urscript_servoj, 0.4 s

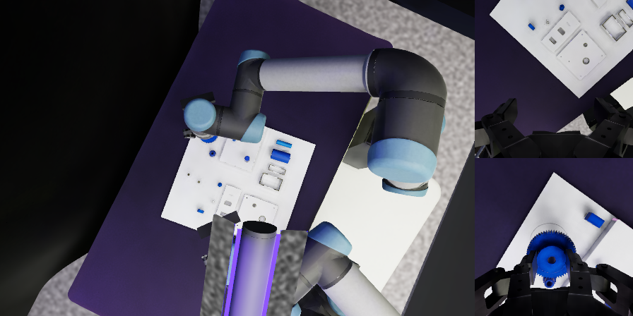R joints -167 -67 105 -128 -90 63, 529 6 81, 0 0 -100, -77 -64 0, 31. L joints -203 -116 117 -88 -89 18, 326 258 306, -3 2 -100, -66 -75 0, 85. Camera 373 134 1343, 3 -7 -100, -91 -42 0
servoj([-2.9156, -1.1712, 1.8390, -2.2350, -1.5718, 1.0990]) # right
rq_move(161) # right
servoj([-3.5460, -2.0241, 2.0334, -1.5439, -1.5602, 0.3122]) # left
rq_move(0) # left

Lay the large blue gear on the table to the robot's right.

servoj([-2.9147, -1.1861, 1.8309, -2.2184, -1.5718, 1.0992]) # right
rq_move(255) # right
